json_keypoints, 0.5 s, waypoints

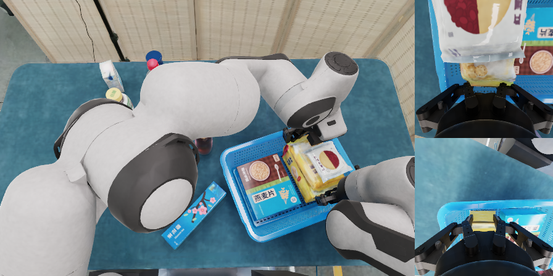R 281 -344 90, 9 7 -99, -33 94 3, 51. L 453 -283 77, -9 -4 -99, -35 94 0, 51. Camera 130 -14 851, 38 1 -92, 2 -100 0
{"right": {"points": [269.6, -351.5, 209.5, 292.4, -377.1, 89.1, 268.7, -310.2, 91.3]}, "left": {"points": [464.7, -278.5, 196.5, 441.0, -249.8, 77.0, 465.5, -316.4, 77.2]}}

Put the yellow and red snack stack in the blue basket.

{"right": {"points": [262.8, -350.6, 189.1, 284.1, -380.8, 69.5, 260.4, -314.0, 69.5]}, "left": {"points": [449.4, -283.5, 187.5, 427.8, -253.2, 68.1, 451.2, -319.9, 67.8]}}
